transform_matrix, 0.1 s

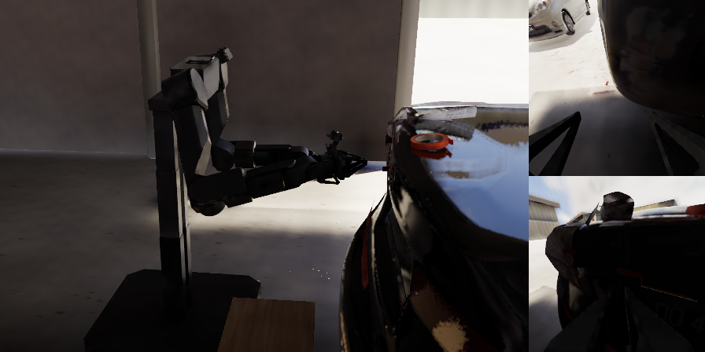R 683 -295 1002, 92 39 1, 39 -92 -2, 21. L 611 269 748, 85 8 -52, 2 -99 -13, 99. Base. Camera 606 -2053 1590, -12 93 -34, 99 12 0
right matrix: -0.004 0.393 0.919 0.683 -0.020 -0.919 0.393 -0.295 1.000 -0.017 0.012 1.002; gripper: 0.021
left matrix: 0.522 0.020 0.853 0.611 -0.098 -0.992 0.083 0.269 0.847 -0.127 -0.516 0.748; gripper: 0.099
base: 0.000 0.000 0.000

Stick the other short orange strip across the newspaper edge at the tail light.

right matrix: -0.010 0.360 0.933 0.678 -0.013 -0.933 0.360 -0.316 1.000 -0.008 0.014 1.001; gripper: 0.022
